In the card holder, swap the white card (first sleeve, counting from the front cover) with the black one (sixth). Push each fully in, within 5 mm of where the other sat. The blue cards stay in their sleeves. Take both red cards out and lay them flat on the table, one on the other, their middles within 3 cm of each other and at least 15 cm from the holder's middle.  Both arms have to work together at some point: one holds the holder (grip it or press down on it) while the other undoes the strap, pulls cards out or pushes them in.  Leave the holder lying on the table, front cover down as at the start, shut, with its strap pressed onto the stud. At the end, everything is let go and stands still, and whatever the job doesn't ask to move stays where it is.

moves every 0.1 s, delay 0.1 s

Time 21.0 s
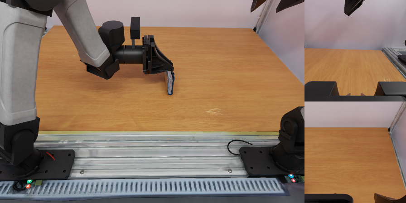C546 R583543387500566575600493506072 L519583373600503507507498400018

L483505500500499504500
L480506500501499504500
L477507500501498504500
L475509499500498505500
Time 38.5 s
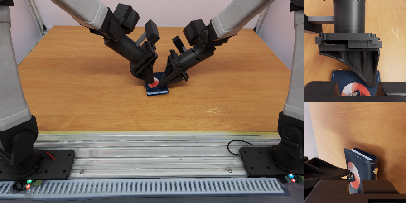C546 R509600366420559490558581512000 L503597372573567510512502401016

R504508499501500496500 L500489498499500487490
R504508499501500496500 L499488498499500489490
R504508499501500496500 L498486498499501490490
R504508499501500496500 L498485498499501491490
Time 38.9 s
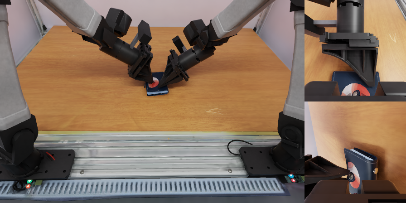C546 R509600366420559490558581512000 L503597372581558511512501401016

R504508499501501496500 L498484497500501491490
R504508499501500496500 L499484496499501493490
R504508499501500496500 L499485496499501495490
R504508499501501496500 L499485497499501496490
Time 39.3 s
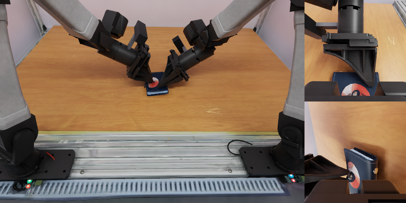C546 R509600366420559490558581512000 L503597372584553511512501401016

R504508499501501496500 L499485497499501496490
R504508499501501496500 L499485497499501496490
R504508499500500496500 L499485497499501496490
R504508499500501496500 L499485497500501496490
R504508501501501496500 L500485499500501496490
R504508502502501496500 L501486502501501496490
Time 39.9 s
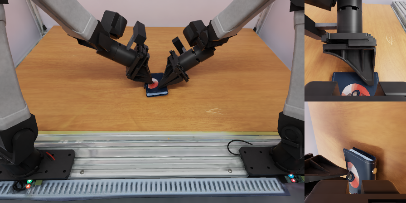C546 R509600365420558488558581510000 L502596371584553510512499401016

R504508504503501495500 L502487504502500497490
R504509504503502495500 L502489504502500498490
R504509505503502495500 L502490504502500498490
R505509505503502495500 L503491505502500498490
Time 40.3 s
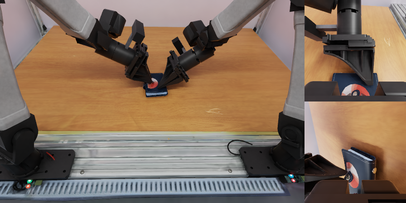C546 R508600364419558488557582510000 L502595370585552509511498401016

R505510504503502495500 L503493505
R505510505503502494500 L503494505
R505510504503502494500 L503494505
R504510505503502494500 L503495504
R504510505503502494500 L502495504
R504510505503502495500 L502495504
R504510505504502495500 L502495504
R504511505503502494500 L502496504
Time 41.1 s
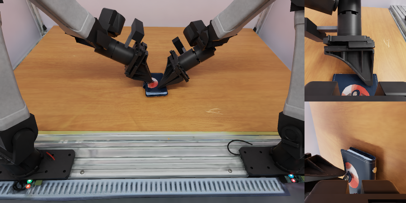C546 R509599364419557488556582510000 L502594370586551509511498401016

R504511504503502494500 L502496504
R504511505503502494500 L502497504
R504511505503502494500 L502497504
R505511505503502494500 L502497504
R504511505503502494500 L502497504
R504511505503502494500 L502497504
R504511505503502494500 L502498504
R504511505503502494500 L502498504
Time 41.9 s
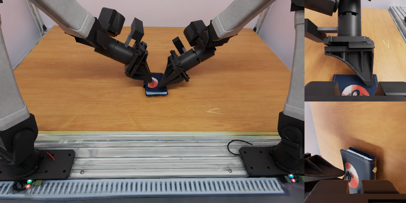C546 R509599364419557488556582510000 L502594370586550508511498401016

R504511505503502494500 L501498503
R504511505504502494500 L501499503
R504512505504502494500 L500501502
R504512505503502494500 L500501502
